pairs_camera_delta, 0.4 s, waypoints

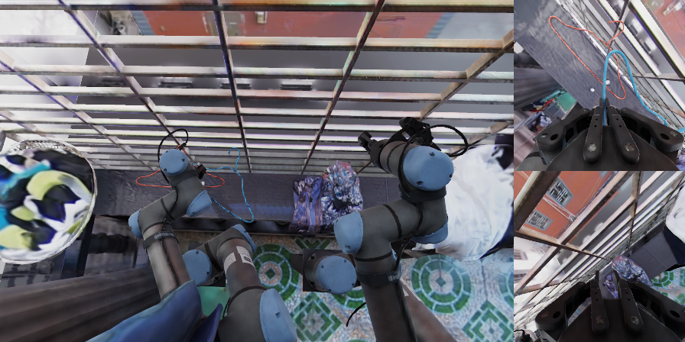R 319 -67 814, 2 -21 98, 74 66 13, 30. L -234 46 1084, -1 23 97, 69 -70 18, 5. Camera 1200, -3 -26 -96

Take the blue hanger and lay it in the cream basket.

R: position x=+0 y=+0 z=+0 rotation rx=+0.2 ry=+0.1 rz=+0.3 grip=-1 | L: position x=-158 y=-59 z=-41 rotation rx=+0.1 ry=+0.1 rz=+0.0 grip=-5
